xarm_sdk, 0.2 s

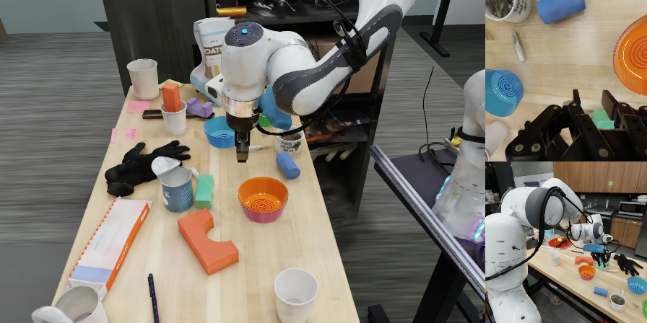R 539 -178 113, -5 -24 -97, 23 94 -25, 36. Camera 730 610 716, -19 -77 -61, -97 24 -1
arm.set_servo_cartesian([538.8, -178.1, 113.0, -165.7, 0.6, 166.7])
arm.set_gripper_position(345)

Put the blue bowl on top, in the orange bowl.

arm.set_servo_cartesian([549.4, -223.8, 112.1, -166.2, -0.4, 166.1])
arm.set_gripper_position(342)
